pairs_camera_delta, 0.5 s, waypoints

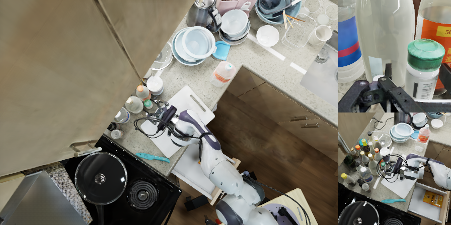R -116 -38 1365, -81 -49 33, 55 -83 9, 64. Camera 1436, 0 -8 -100

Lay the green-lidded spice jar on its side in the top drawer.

position x=+3 y=-7 z=+11 rotation rx=+0.6 ry=+1.1 rz=+0.8 grip=-45
